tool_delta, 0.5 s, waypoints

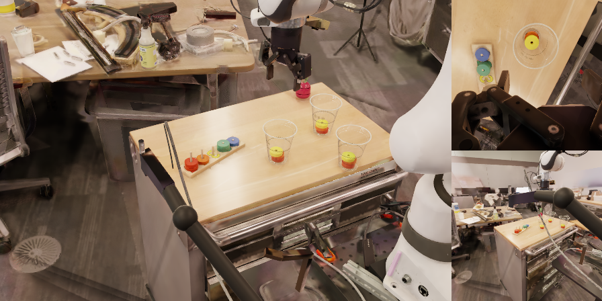R 149 673 1196, 0 100 -1, 72 0 -70, 86. Camera 913, 0 59 80, 100 0 0

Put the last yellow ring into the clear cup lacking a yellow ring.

R499502500501500500501
